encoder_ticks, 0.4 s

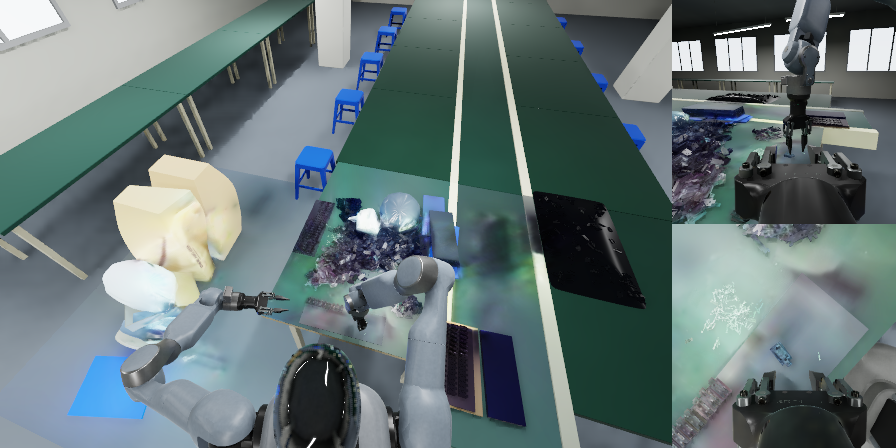R joints 52 80 -124 99 -122 18 25, 414 -106 31, 1 0 -100, -91 -42 -1, 45. L joints 7 -27 50 -70 -71 -27 77, 440 190 184, 1 -99 -17, -100 -1 -1, 43. Camera -45 -37 1284, 64 2 -77, 1 -100 -2
2641,2963,641,3174,660,2257,2336,45,2127,1743,2620,1254,1240,1744,2926,43

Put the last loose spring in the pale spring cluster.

2639,2909,637,3245,511,2240,2340,44,2127,1743,2620,1254,1240,1744,2926,42
